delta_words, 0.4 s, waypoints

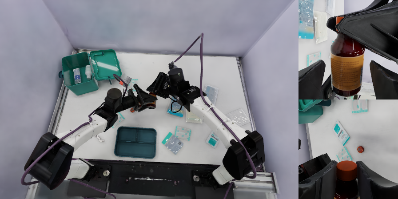R 12 676 341, -57 62 54, 71 70 -5, 28. L 11 675 281, 85 25 46, 27 -96 1, 72. Camera 866, 0 92 39, 100 0 0

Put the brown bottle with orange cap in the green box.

R close 28 L up 1 away 2 ccw 1 close 72
